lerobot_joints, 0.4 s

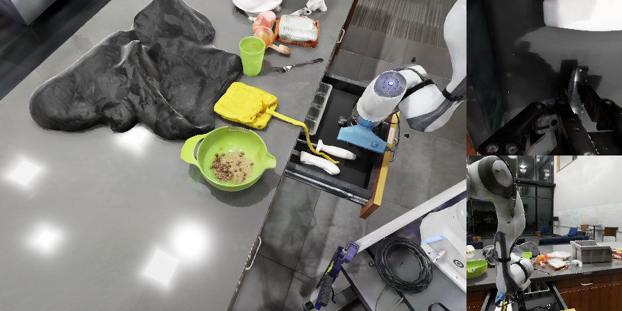R joints -7 22 -2 -146 -92 171 134, 402 -20 -101, 16 -20 -97, 78 62 0, 20. Camera 55 621 763, 46 -23 -86, -46 -89 -1
{"j1.pos": -6.5, "j2.pos": 22.4, "j3.pos": -1.9, "j4.pos": -146.5, "j5.pos": -92.0, "j6.pos": 171.3, "j7.pos": 134.2, "grip.pos": 24}

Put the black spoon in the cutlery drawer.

{"j1.pos": -6.6, "j2.pos": 22.0, "j3.pos": -2.0, "j4.pos": -146.7, "j5.pos": -92.1, "j6.pos": 171.3, "j7.pos": 134.3, "grip.pos": 0}
